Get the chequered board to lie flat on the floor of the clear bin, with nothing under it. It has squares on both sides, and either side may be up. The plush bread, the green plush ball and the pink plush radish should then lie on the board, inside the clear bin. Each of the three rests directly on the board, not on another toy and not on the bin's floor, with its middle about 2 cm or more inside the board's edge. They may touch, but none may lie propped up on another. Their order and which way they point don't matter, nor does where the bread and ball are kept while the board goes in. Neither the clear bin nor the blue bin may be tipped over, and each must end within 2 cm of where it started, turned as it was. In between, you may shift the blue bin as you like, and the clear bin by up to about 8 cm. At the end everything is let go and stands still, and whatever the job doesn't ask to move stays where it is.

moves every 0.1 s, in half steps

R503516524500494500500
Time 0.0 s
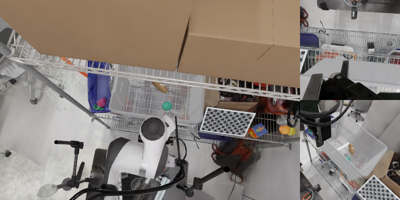C574 R502728267505600497400505505087e470645154

R506534548499488501500
R507540561499486501500
R509548576499484501500
R509550585499482501500
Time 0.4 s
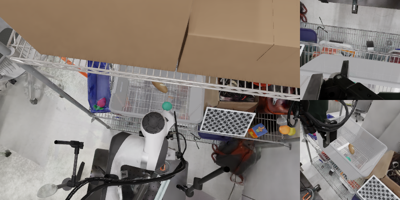C574 R502733272505600497400505501087e471644159

R511552593499480501500
R510538574499484501500
R509538576500482503500
R510540580500482503500
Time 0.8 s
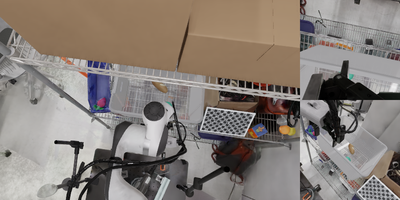C574 R504741283505600497400505492087e474643173

R511544587500480503500
R507536571500484503500
R509540576501484504500
R507544580501482504500
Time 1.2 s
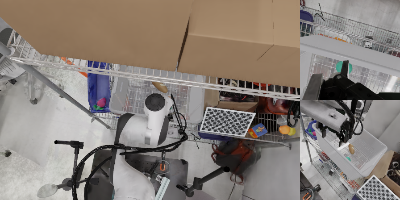C574 R505748293506600497401505485087e476644184

R508548587504480504500
R506538573501484504500
R506542575501484504500
R505544581503482503500
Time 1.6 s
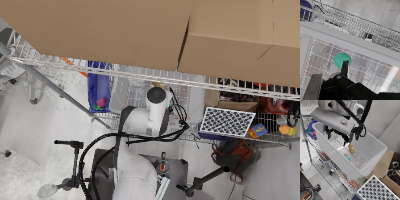C574 R506755302505600497403505477087e478646194

R505550590504480504500
R503540572504484504500
R506544575504484504500
R506546578504484504500
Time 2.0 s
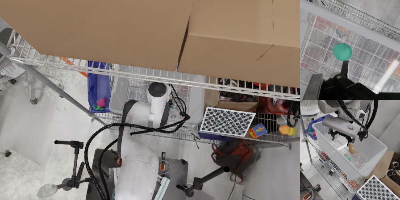C574 R507762311505600499405505470087e479650204

R507550588505482503500
R503540572505484503500
R503546575505484503500
R501548579505482503500
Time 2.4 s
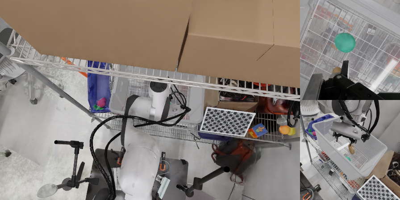C574 R509769320505600501407505463087e481655213

R502552589507480505500
R502542574505484503500
R504546577507484505495
R504550580507482505495
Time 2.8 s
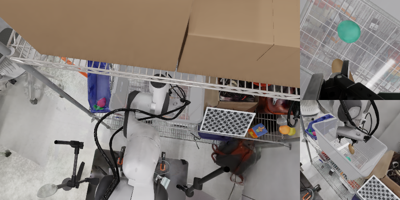C574 R509776329505600503410506456084e482661221

R505554587508480506500
R506544573507484505500
R506548575507484505500
R507550580510484505500
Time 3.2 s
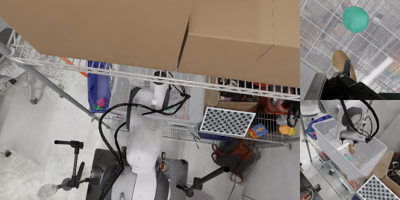C574 R510784338504600506414507449082e484668229

R507556588510480505500
R506544573510484505500
R506550575510484505500
R507552580511482506500
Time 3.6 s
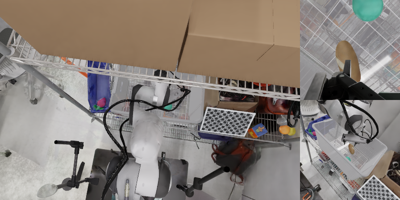C574 R511792347504600509418508443082e486676235

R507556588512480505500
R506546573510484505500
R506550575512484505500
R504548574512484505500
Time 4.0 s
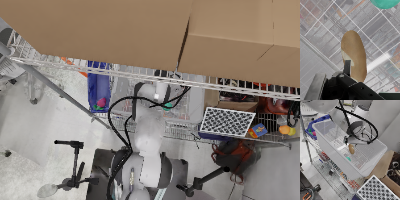C574 R511800355502599513423510437082e488685241

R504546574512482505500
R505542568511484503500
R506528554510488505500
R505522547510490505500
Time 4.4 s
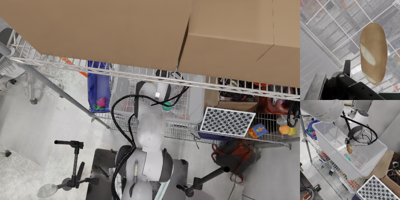C574 R512806362501599517427512433082e490694245

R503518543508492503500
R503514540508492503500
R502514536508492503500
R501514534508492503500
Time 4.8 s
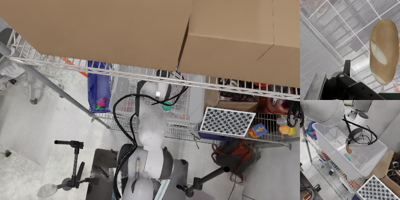C574 R512809366500598519429513431082e491698246

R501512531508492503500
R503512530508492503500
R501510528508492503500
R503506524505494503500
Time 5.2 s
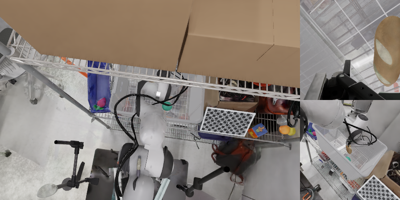C574 R512811368500598520430515430082e491701247

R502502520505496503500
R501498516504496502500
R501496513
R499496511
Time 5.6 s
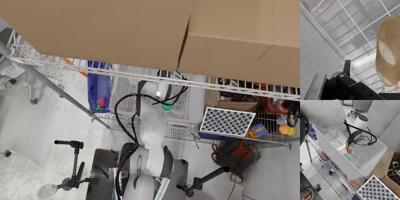C574 R512812369500598521431515429082e491703247

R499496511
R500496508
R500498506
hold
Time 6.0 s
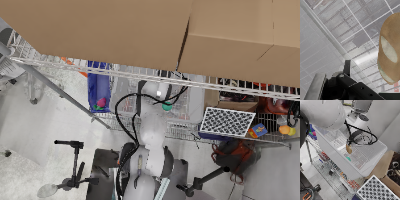C574 R513811370499598522432516429082e492703248

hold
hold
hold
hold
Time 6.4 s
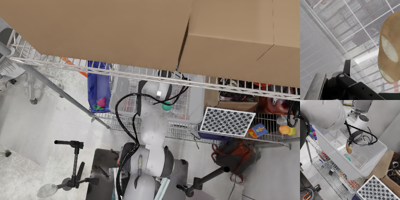C574 R512811370499597523432516429082e492704248

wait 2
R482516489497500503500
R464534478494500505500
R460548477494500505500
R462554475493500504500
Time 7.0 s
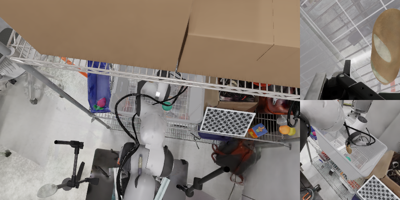C574 R509816369496598521432513428082e492705248

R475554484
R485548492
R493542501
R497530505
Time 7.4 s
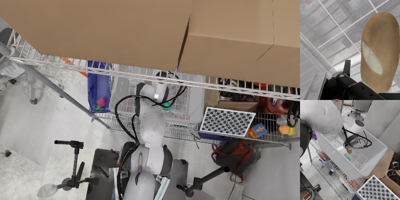C574 R506823367495598519432510427082e491709249

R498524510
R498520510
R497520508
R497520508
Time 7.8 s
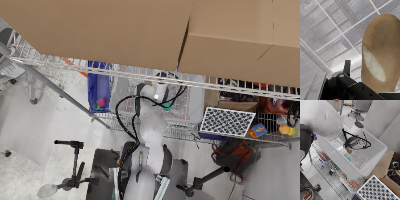C574 R506826368495598519432510428082e491712250

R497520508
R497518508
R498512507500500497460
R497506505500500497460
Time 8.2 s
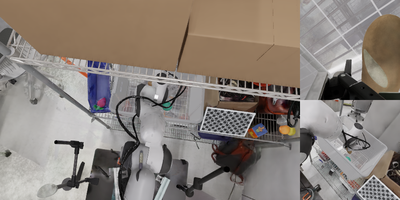C574 R506829368495598519432510428075e491715250

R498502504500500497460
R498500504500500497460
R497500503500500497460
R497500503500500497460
